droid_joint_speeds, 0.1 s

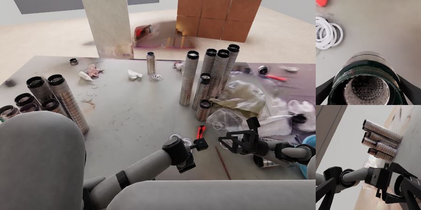R joints 28 56 14 -111 75 47 -67, 379 -189 267, 32 94 8, 37 -5 -93, 87. L joints 0 23 -57 -114 -32 68 -40, 358 -53 119, 13 -32 -94, -95 -31 -3, 67. Torso joints 720. Base. Camera 64 62 771, 69 0 -72, 0 -100 0

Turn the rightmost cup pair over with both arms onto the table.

[0.32, 0.18, 0.39, -0.20, -0.01, -0.06, 0.04, 0.02, 0.15, -0.30, -0.02, 0.53, -0.09, 0.00, 0.13, 0.45, 0.000, 0.000, 0.000, 0.00]
